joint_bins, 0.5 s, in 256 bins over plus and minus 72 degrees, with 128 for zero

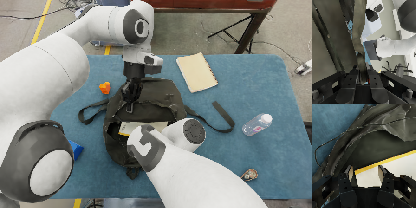R joints 58 12 -23 -150 71 165 127, 384 -25 55, 11 28 -95, 39 87 30, 50. L joints 3 41 -29 -75 5 62 40, 472 77 238, -77 14 -62, -56 32 76, 8. Camera 216 -19 861, 39 1 -92, 1 -100 -1

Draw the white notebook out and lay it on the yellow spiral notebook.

128 128 128 128 128 128 128 149 128 128 128 128 128 128 128 1
